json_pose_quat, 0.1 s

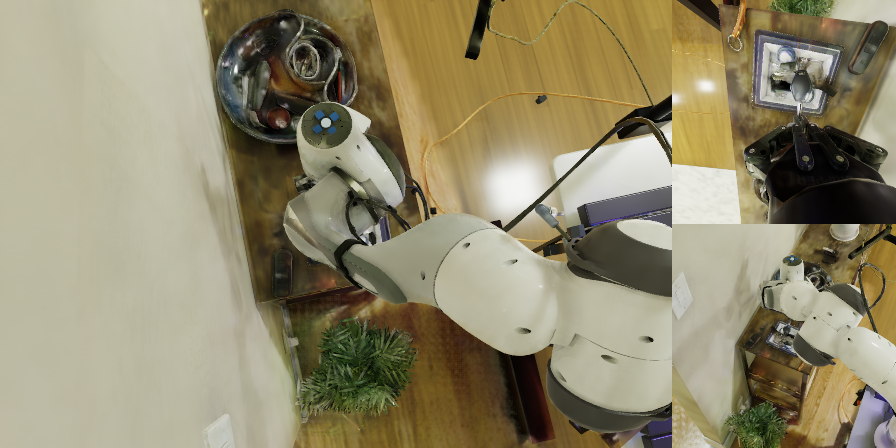R 531 -356 84, -2 1 -100, 100 9 -1, 8. Camera 578 -98 1228, -4 -16 -99, -98 20 0
{"arm": {"position": [0.531, -0.356, 0.084], "rotation": [0.008, -0.674, -0.739, 0.002], "gripper": 0.008}}

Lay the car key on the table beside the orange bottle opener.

{"arm": {"position": [0.465, -0.355, 0.076], "rotation": [0.027, -0.713, -0.700, -0.030], "gripper": 0.000}}
